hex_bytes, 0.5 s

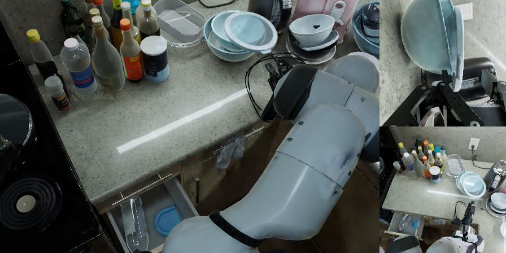R 266 923 869, -39 -4 92, 18 -98 4, 49. Camera 1030, 0 83 55, 100 0 0

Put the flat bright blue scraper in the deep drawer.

83681296180474881373A
